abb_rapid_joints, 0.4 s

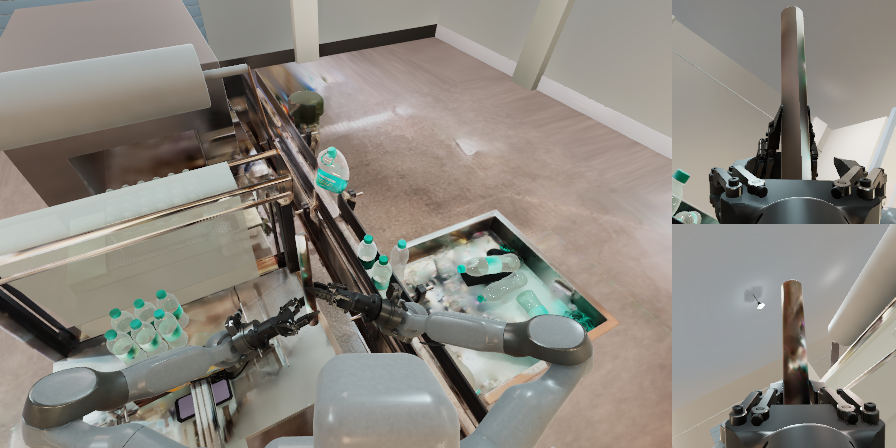R joints 49 42 -103 110 141 25 -58, 421 75 483, 8 90 43, 85 17 -50, 29. L joints 120 25 -61 -118 -130 -30 56, 398 54 441, 26 -87 42, -87 -3 49, 89. Camera -73 16 1231, 69 -1 -72, -2 -100 0
T_ROB_R: MoveAbsJ [49.2,41.8,-102.9,110.1,141.2,24.8,-58.2], vmax, fine, tool0;
T_ROB_R: g_MoveTo 29.0;
T_ROB_L: MoveAbsJ [120.0,25.1,-61.0,-117.8,-129.8,-29.8,55.6], vmax, fine, tool0;
T_ROB_L: g_MoveTo 89.4;

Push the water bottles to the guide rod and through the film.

T_ROB_R: g_MoveTo 0.0;
T_ROB_L: MoveAbsJ [120.1,25.1,-61.1,-117.8,-130.0,-29.7,55.5], vmax, fine, tool0;
T_ROB_L: g_MoveTo 37.2;
